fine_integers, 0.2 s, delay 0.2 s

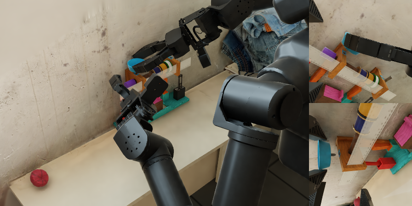R 522 132 245, 55 67 -50, -77 64 0, 59. L 491 181 192, 84 -48 -24, -50 -53 -68, 108. Camera -318 775 904, 60 -51 -61, -65 -76 0
52204,13216,24500,-9085,19319,5279,5928,49074,18083,19237,-18732,14307,-18243,10780

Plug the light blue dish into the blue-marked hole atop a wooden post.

52430,13284,24446,-9048,19311,5274,4004,49085,18082,19259,-18726,14302,-18242,10780
